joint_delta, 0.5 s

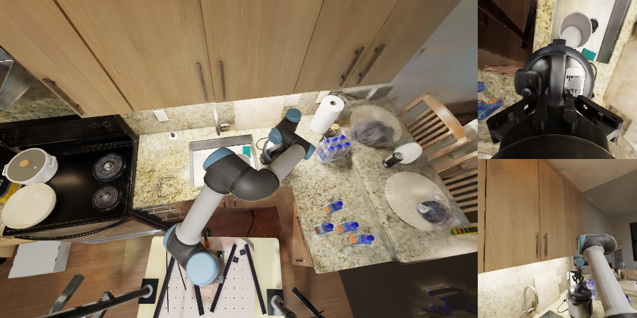R joints -222 -43 68 -115 -90 -151, 660 -413 309, 0 -1 -100, 94 33 0, 27. Camera 36 -145 1347, 45 0 -89, 0 -100 0

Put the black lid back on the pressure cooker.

R498505506489500501473
